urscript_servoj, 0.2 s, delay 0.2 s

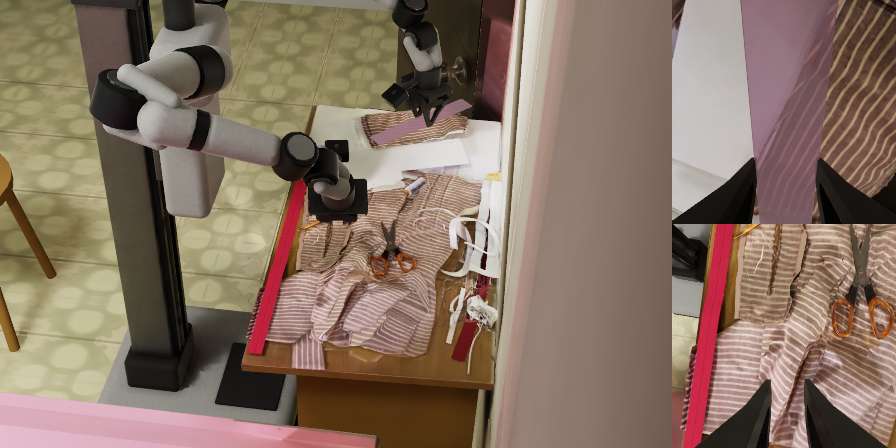R joints -34 113 -30 -133 32 -6 -68, 367 -263 186, -7 41 -91, 99 17 0, 20. L joints -69 58 -75 -89 -16 -20 -66, 483 250 66, -1 0 -100, -71 70 0, 36. Torso joints 529. Base. Camera 593 -1773 1453, -11 76 -64, 99 15 0
servoj([-0.5882, 1.9793, -0.5269, -2.3297, 0.5665, -0.1002, -1.1917]) # right
rq_move(199) # right
servoj([-1.2006, 1.0089, -1.3067, -1.5606, -0.2795, -0.3559, -1.1447]) # left
rq_move(153) # left
set_torso([0.529])
set_base([0.000, 0.000, 0.0000])

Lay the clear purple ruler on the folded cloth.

rq_move(198) # right
servoj([-1.1430, 1.0617, -1.2774, -1.4791, -0.4417, -0.5954, -1.0263]) # left
rq_move(188) # left
set_base([0.000, 0.000, 0.0009])
